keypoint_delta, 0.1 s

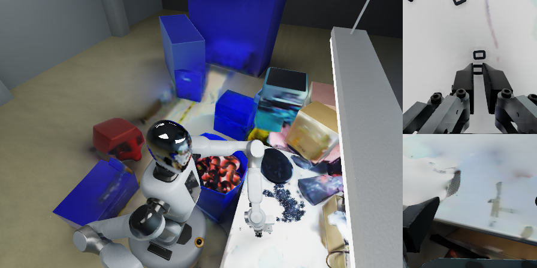R 20 1168 71, 82 57 -11, -14 1 -99, 98. L 355 1319 403, 25 97 -1, -4 0 -100, 13. Camera 1347, 0 72 69, 100 0 0

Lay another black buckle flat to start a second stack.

L503499494502500508499500498
